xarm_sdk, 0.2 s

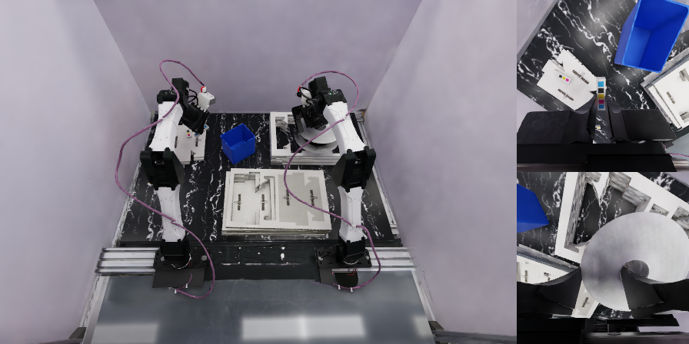R 498 -185 184, 42 19 -89, 39 -92 -1, 79. L 497 267 175, 38 -34 -86, -66 -75 1, 16. Camera -191 35 956, 52 -2 -85, 0 -100 2
right.set_servo_cartesian([498.3, -185.0, 183.7, -179.2, -27.7, 22.7])
right.set_gripper_position(767)
left.set_servo_cartesian([496.9, 266.9, 174.8, 179.4, -30.7, -40.8])
left.set_gripper_position(152)

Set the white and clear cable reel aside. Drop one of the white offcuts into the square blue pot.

right.set_servo_cartesian([501.9, -185.1, 198.0, -179.9, -30.4, 23.0])
right.set_gripper_position(365)
left.set_servo_cartesian([500.3, 180.5, 197.9, 179.5, -39.0, -37.4])
left.set_gripper_position(0)
